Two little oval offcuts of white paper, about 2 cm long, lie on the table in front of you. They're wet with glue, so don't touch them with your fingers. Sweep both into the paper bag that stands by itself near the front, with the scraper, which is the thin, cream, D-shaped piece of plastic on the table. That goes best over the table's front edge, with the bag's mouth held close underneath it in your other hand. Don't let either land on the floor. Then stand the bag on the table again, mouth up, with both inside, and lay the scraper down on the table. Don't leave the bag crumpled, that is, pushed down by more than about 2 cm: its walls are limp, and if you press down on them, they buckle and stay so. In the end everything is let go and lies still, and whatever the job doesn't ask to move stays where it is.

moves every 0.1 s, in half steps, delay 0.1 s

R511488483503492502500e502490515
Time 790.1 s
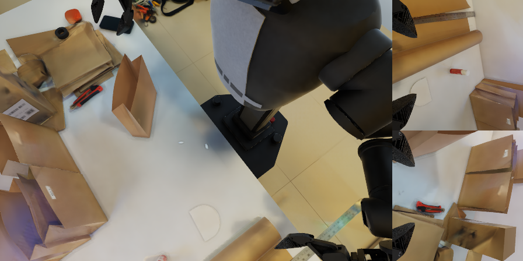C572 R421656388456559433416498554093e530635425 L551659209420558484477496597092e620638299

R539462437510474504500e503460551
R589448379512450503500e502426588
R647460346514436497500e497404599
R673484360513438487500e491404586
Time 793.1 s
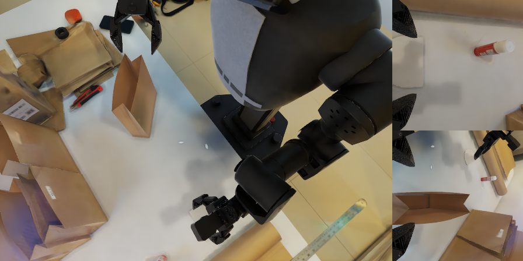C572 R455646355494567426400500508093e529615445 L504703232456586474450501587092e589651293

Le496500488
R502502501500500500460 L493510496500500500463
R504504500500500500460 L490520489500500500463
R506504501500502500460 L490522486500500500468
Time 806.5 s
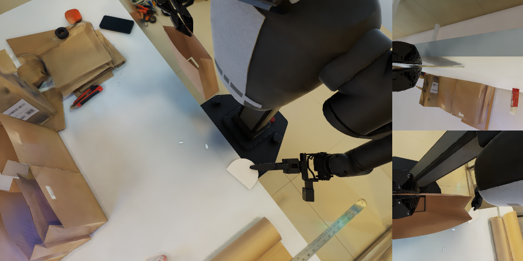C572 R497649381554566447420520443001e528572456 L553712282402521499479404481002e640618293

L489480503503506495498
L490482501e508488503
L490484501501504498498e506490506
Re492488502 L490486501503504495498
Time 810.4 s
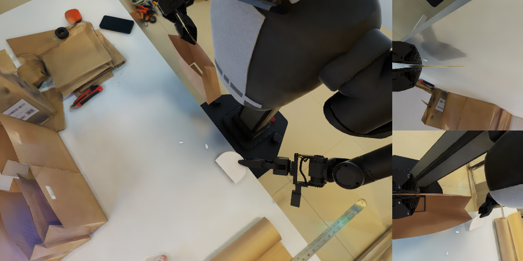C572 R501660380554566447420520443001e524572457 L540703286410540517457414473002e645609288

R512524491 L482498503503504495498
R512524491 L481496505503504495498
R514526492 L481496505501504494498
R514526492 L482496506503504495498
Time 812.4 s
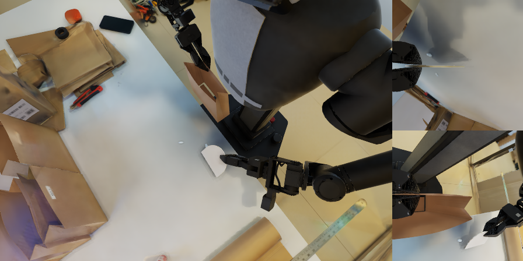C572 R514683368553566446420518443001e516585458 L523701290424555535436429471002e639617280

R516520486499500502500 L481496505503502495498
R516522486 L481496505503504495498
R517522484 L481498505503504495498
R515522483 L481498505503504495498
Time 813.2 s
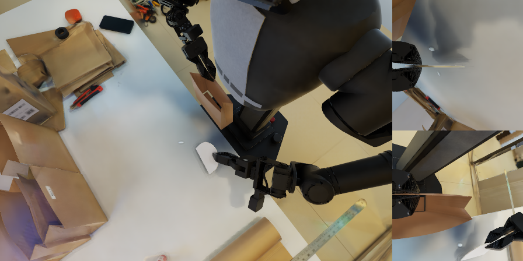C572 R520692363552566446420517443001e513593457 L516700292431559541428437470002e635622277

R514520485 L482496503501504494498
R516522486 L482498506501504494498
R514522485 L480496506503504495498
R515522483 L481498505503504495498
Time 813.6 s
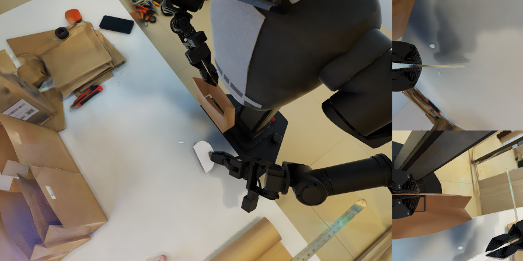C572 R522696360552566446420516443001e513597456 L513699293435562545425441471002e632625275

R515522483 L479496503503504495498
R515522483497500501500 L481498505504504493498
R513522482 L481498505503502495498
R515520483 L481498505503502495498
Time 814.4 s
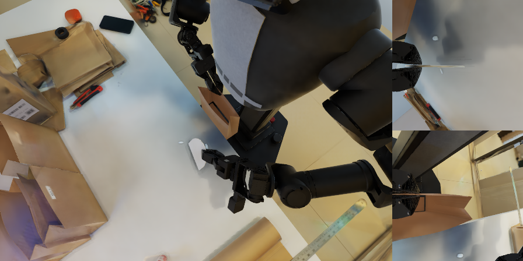C572 R528705354551566445420514442001e514606452 L506698295443564551418449473002e624632272

R514522481 L481498505503502495498
R514520481 L481498505504502493498
R514520481 L480498506506504494498
R513522482499500502500 L481498505503504495498
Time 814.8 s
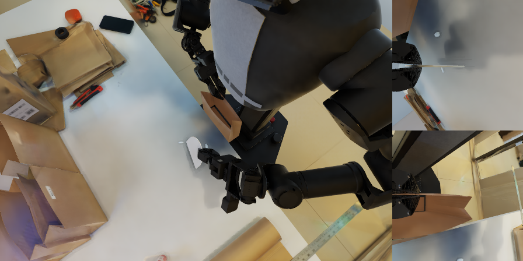C572 R531710351551566445420514442001e516610450 L503697296447565554416453474002e619635270

R513522482 L481500505503504495498
R515520483 L481498507504504493498
R516520482 L481498505504502493498
R516520482 L480496506503502495498
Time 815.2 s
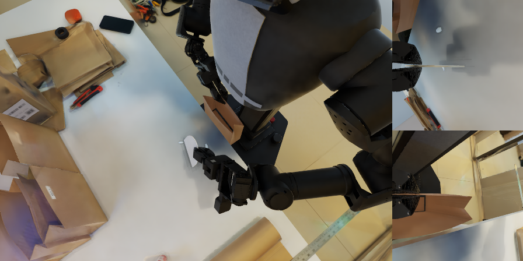C572 R533714349551567445420514442001e518615448 L500697297451566557413458475002e614638269

R514520481497500501500 L482498506503504495498
R513522482 L482498506504504493498
R516522482 L481500505504504493498
R514520481 L480498506503504495498
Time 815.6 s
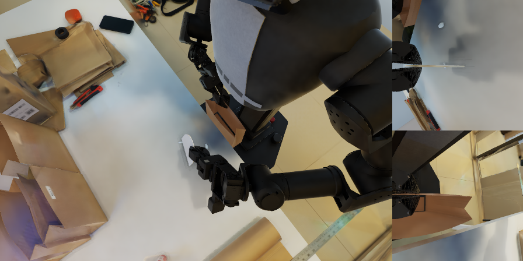C572 R536719346550566445420513442001e520619445 L496697298456567560410462476002e609641268

R514518481499500502500 L481498505503504495498
R514520481 L482498506504504493498
R517520480 L481498505504502493498
R514520481 L480498506503502495498
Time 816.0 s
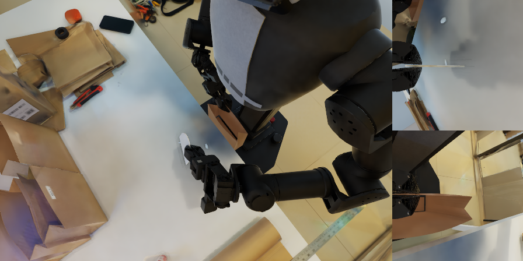C572 R539723343550567445419512442001e522622442 L493696299460567563408467477002e603643267

R514520481 L481498507503504495498
R516520482497500501500 L481498507504504493498
R516520482 L481498505504504493498
R516520482 L482498506503504495498e472500473
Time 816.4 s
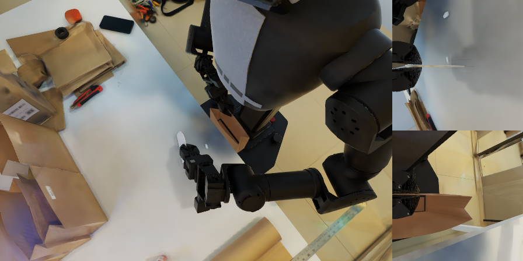C572 R542728340550567444419512442001e523626438 L490696300465567566406471479002e597645266

R513518480499500502500 L482502506503502495498e474496470
R514518478 L483506504503504495498
R513518480 L483506504503504495498
R509512485 L489504503
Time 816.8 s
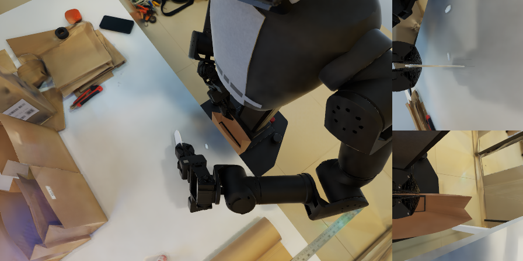C572 R544732337549567444419511442001e524629435 L486696301468566568405475481002e592645263

R501508484496500502500 L492506505
R494508480495500504500 L492510505e490496486
R494506482 L492508505e489496484
R492502483498500503500 L496510500
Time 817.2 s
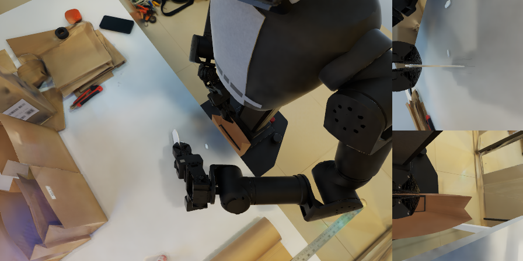C572 R543734335548567443419509442001e524630433 L484697301469566568405475481002e590645262

R491500485497500505500 L494510501
R489500484 L494510501
R491498485496500502500 L493508503
R491498488 L493508503
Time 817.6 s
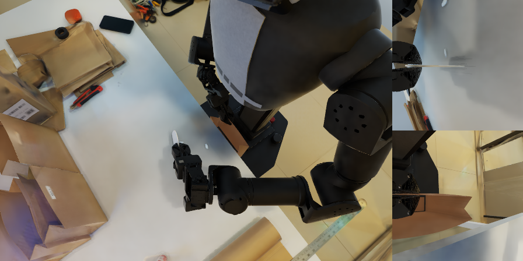C572 R541734332546567442419506442001e524631432 L484699301469566568405476481002e589645261

R492500490498498503500 L493506503
R493498489 L496504502
R495498490 L497504501
R495498490 L497506501
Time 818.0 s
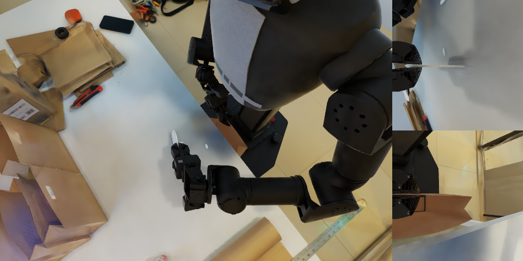C572 R539734332545567442419504442001e523632432 L483700302469566568405476481002e588645261

R495498490497500501500 L499506502
R495498490 L499506502
R494498491499500502500 L499506502
R493498489 L499506502
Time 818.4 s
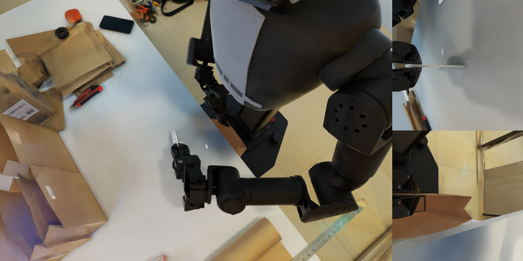C572 R538734331545567441419503441001e523632431 L483701302469566568405476481002e588645261

R493498489498500503500 L497506501
R493496489 L497506501
R493496489 L497508501
R493496489496500502500 L499508502
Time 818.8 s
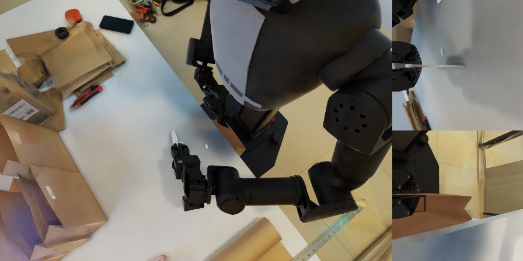C572 R537734330544567441419502442001e523633431 L483701302469566568405475481002e587645261

R492498490 L502510501
R494500494 L502510501
R494500494 L503510499
R497498493 L503510499
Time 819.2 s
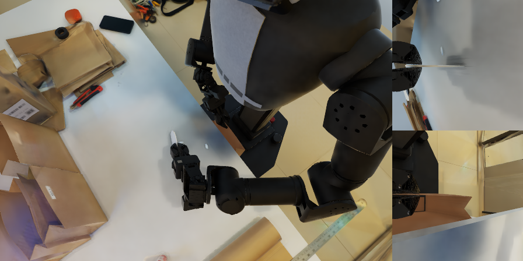C572 R536734329544567440419500442001e523633431 L482701302468566569405474481002e587645261

R499498494 L503510499
R500498496 L503510499
R499498497 L503510499
R499498497 L503510499
L504510500
L504510500
L504510500
L504510500
L504510500
L506510499
L506510499
L513510501
L522508502
L533508504
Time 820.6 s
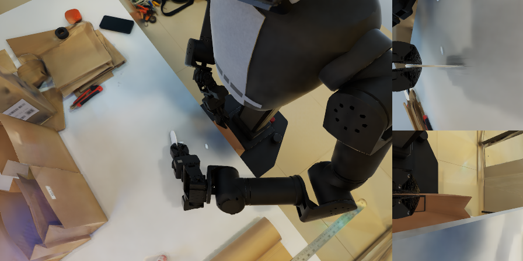C572 R536734329544567440419500442001e523633431 L483701302468565569405474481002e589645261

L536508506
L536508506
L537508504
L537508504
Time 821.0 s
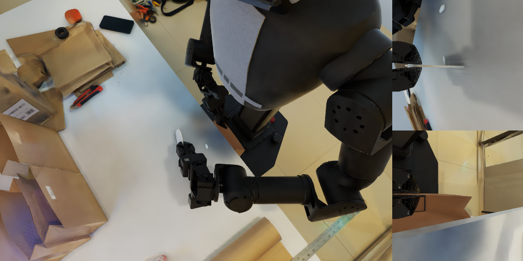C572 R536734329544567440419500442001e523633431 L489701304468565569405474480002e594644262

L535508505
L535508505
L537508504
L537508504
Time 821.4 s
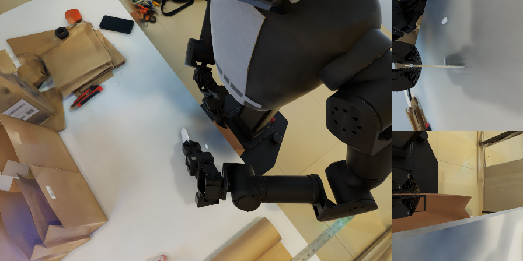C572 R536734329544567440419500442001e523633431 L495701305468565568405474480002e599642262

L537508504
L537508504
L537508504
L537508504e528494512
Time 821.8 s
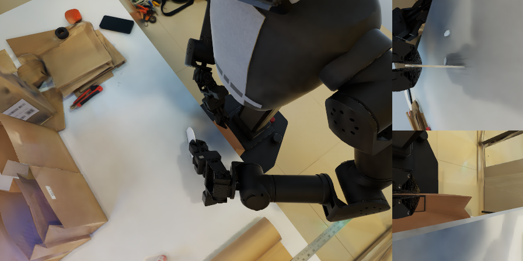C572 R536734329544567440419500442001e523633431 L500701306468565568405474480002e605640262

L535508505e525494513
L535508505
L537508504
L539508505
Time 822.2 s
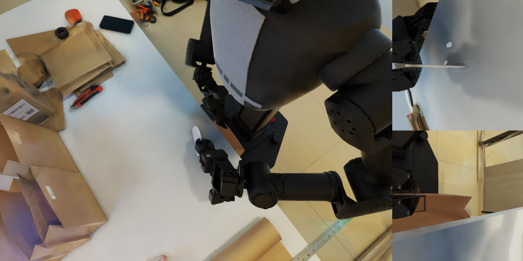C572 R536734329544567440419500442001e523633431 L506701307468565569405474480002e610638263

L539508505
L537508504
L537508504
L537508504
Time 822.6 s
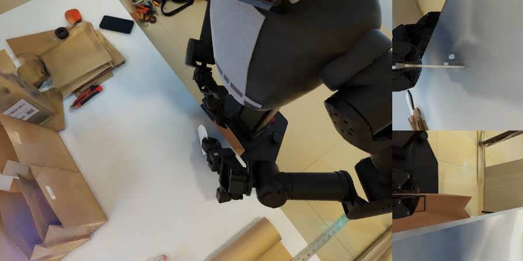C572 R536734329544567440419500442001e523633431 L512701308468565568405474480002e615635263

L536508503
L536508503e523488509
L537508504e523488512
L537508504
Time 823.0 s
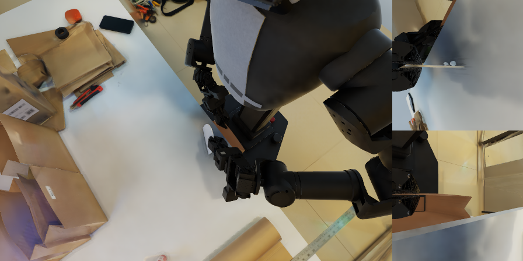C572 R536734329544567440419500442001e523633431 L518701309468565569405474480002e619632264

L537508504
L537508504
L537508504
L537508504
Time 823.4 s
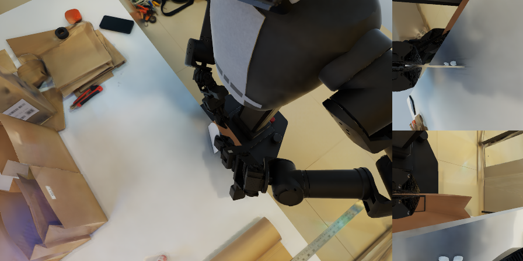C572 R536734329544567440419500442001e523633431 L523701311468565569405474480002e624629264

L536508503
L537508504
L537508504
L538508503
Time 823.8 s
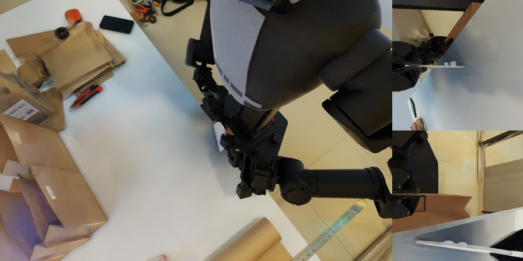C572 R536734329544567440419500442001e523633431 L529701312468565569405474480002e628625264

L537508502
L536508503
L533508504
L531508503
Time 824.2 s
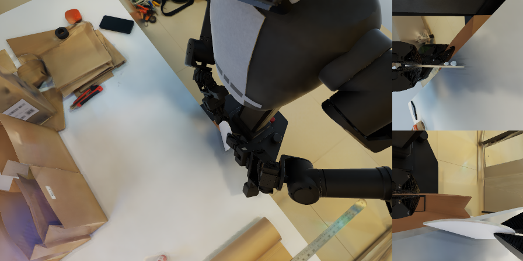C572 R536734329544567440419500442001e523633431 L534701313468565569405474480002e631621264

L528508501
L526508500
L523508500
L525502501
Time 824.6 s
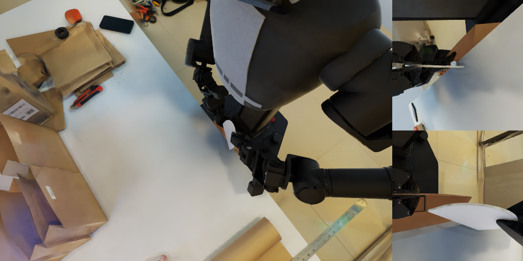C572 R536734329544567440419500442001e523633431 L538701314468565569405474480002e633618263

L525496501
L516484501
L504474500
L500468500
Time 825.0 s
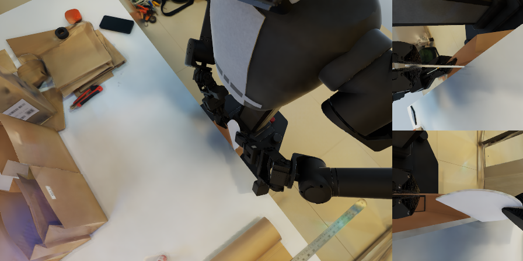C572 R536734329544567440419500442001e523633431 L541699314469566568405475481002e635615263

L500482500
L500494500
hold
hold
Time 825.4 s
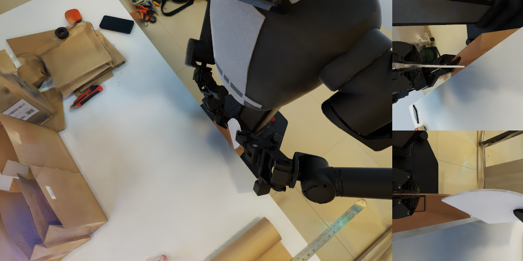C572 R536734329544567440419500442001e523633431 L541697314469566568405475481002e636613263

R510500506501500498500 L495500490497494505498
R519500512503500495500 L489504479493488512498
R526502519504500493500 L487506475491486515498
R529500518504500493500 L487506475492486514498
R528500520504500493500 L490506475492486514498
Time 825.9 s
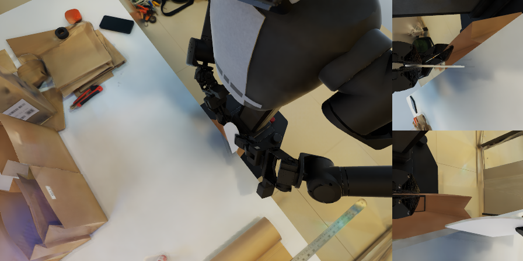C572 R540734331546567441419504442001e524632432 L538698309456566561410465474002e639611265

R528496520504500493500 L490506475492486514498
R527494521504500493500 L490508475492484514498
R516488524503500495500 L487508475491484515498
R506484525505500496500 L489508477492486514498
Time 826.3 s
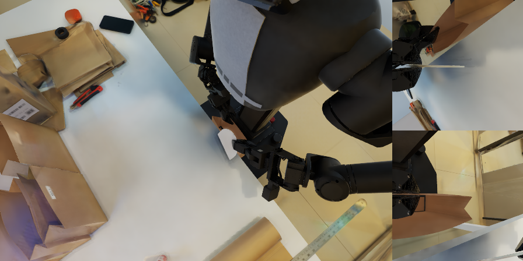C572 R544732335548566443419509442001e525630434 L535699303443565551418453467002e641609270

R495482523 L490506475492486514498
R491478518 L488506474491484515498
R488480519 L489506477492484514498
R488480519 L489506477493486515498
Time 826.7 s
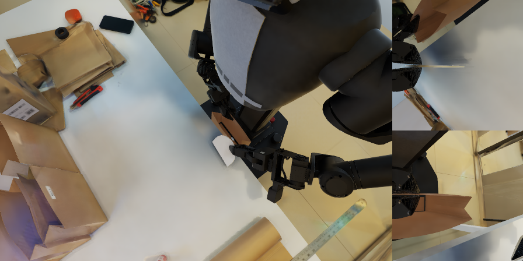C572 R542728338549567444419510442001e525627437 L532700298431561539427442463002e643608276

R488480519 L490506475492486516498
R488480519 L490510475492484514498
R488480519501500498500 L489508477492484514498
R488480519 L487506475492484514498
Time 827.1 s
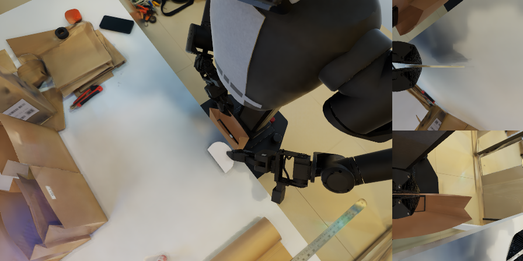C572 R540724341549567444419511442001e523623440 L530701292421554528439432459002e643610281

R488480519 L489508477492486514498
R488478519501500498500 L487506475492486514498
R488478519 L487508475492486514498
R488480519 L484508476492484516498e490522536
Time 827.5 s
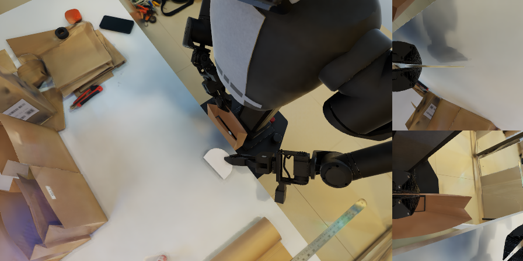C572 R537720344549566444419511442001e522620443 L527702287413547516451423459002e643612287

R489480517 L486512477493486515498e486524534
R489480517501498498500 L489514479493488512498
R488478519 L491518480494490510498
R487480518503500499500 L493522484497492508498
